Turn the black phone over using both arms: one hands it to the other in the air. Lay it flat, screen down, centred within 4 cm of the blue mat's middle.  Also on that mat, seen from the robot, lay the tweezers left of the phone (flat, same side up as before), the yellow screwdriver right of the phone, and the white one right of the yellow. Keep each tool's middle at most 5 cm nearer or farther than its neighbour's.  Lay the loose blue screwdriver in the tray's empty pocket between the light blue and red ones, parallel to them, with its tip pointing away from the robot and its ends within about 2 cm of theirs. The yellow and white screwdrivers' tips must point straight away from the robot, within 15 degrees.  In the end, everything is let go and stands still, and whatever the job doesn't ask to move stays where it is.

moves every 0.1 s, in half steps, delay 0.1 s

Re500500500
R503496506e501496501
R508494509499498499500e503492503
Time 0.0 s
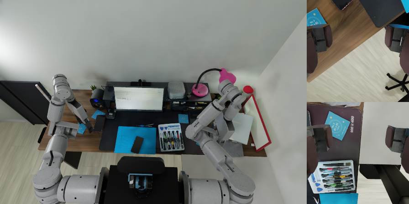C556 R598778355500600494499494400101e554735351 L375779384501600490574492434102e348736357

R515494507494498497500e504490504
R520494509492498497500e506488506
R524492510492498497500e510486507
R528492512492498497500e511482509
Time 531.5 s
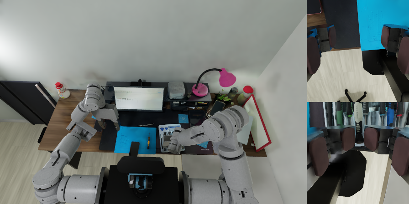C556 R528820361498599516600502503018e549638311 L419782384500600500599500484095e375737364

hold
R489494500
R477490503 L500500500500500500505
R472488503
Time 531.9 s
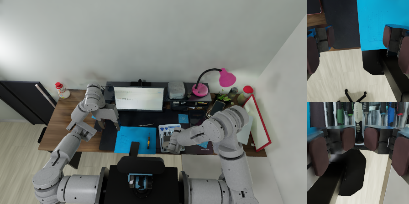C556 R527819360498599516600501503018e549638310 L419782384500600500599500484097e375737364

R480490500
R479494501 L500500500500500500507
R475496503
R472496503500502500500
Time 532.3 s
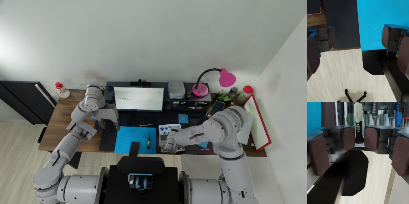C556 R522817361498599516600502503018e548638310 L419782384500600500599500484094e375737364

R470496501 L500500500500500500506
R470496501500502500500
R470496501
R479498501
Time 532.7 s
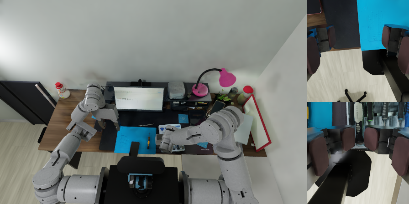C556 R516816362498599516600501502018e546639310 L419782384500600500599500484096e375737364

R479502501500504500500
R476506501e496510513
R473508501500504500500e497512517
R472508500
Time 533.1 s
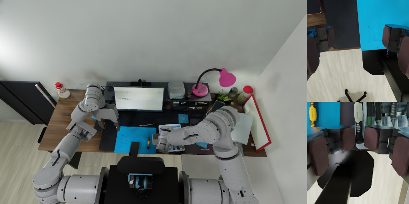C556 R511817362499599517600501499018e544641310 L419782384500600500599500484095e375737364

R470508501500504500500
R472508500
R472508500500504500500
R483506500 L500500500500500500505
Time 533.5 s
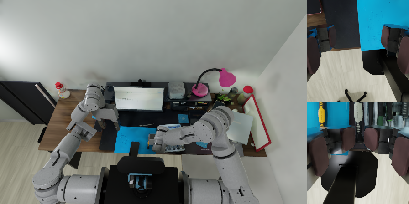C556 R505818362499599517600501496018e542643312 L419782384500600500599500484095e375737364

R484508498
R482510501500504500500e507516527
R479512498 L500500500500500500506
R480512497500502500500
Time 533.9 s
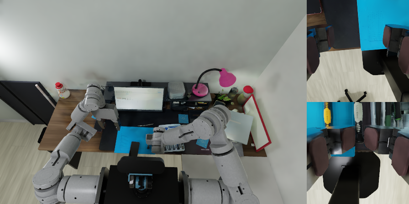C556 R502820362500599517600501494018e542646317 L419782384500600500599500484096e375737364

R483510500
R486510500500502500500 L500500500500500500507
R492506500
R493508499
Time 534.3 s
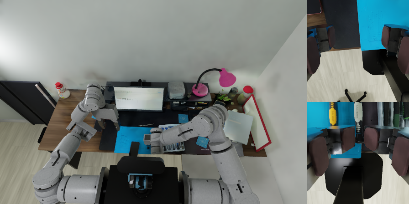C556 R498822363500599517600501492018e542649321 L419782384500600500599500484093e375737364

R493510499500502500500e512516527 L500500500500500500505
R493510499e515518530
R493510499
R496508499 L500500500500500500505
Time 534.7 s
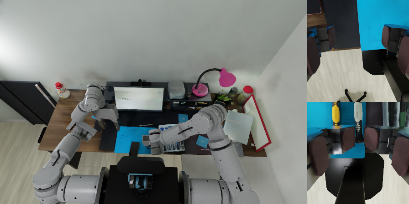C556 R497823362500599517600501492018e543651324 L419782384500600500599500484093e375737364

R497506500
R497506500e517516528
R497506500e522520534
R496508496
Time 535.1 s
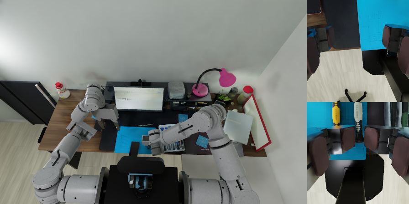C556 R496825363501598518600501492018e545654327 L419782384500600500599500484094e375737364

R497508497499502501500
R499506501e514516523
R499504501e518520527
R497506497 L500500500500500500505
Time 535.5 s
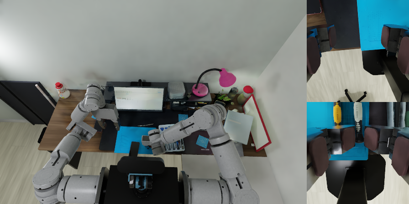C556 R495826363500599517600501491018e547656331 L419782384500600500599500484095e375737364

R497506497
R500506500e514518523
R500504500e520524528 L500500500500500500506
R499506496
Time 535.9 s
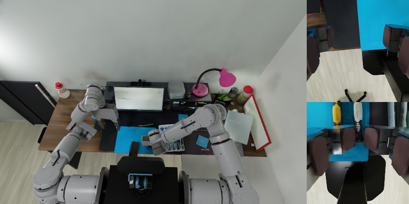C556 R495827363500599517600501491018e550659335 L419782384500600500599500484096e375737364

R500506497
R500504500e513520521 L500500500500500500507
R499504501e517526526
R497506497
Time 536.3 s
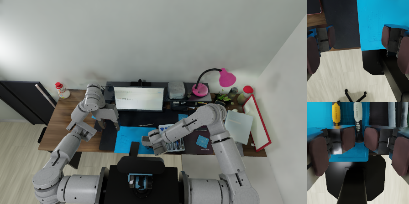C556 R495828363500599517600501491018e552661338 L419782384500600500599500484093e375737364

R499504499 L500500500500500500506
Re501508507
hold
hold
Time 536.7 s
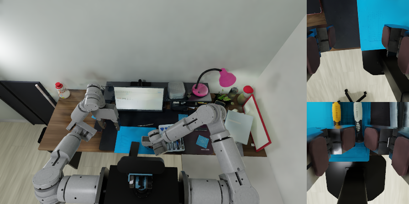C556 R495829363500599517600502491018e553663340 L419782384500600500599500484096e375737364

hold
hold
hold
hold
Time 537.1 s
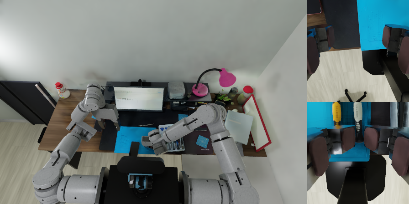C556 R495829362500599517600502491018e553664340 L419782384500600500599500484095e375737364

hold
hold
hold
L500500500500500500505
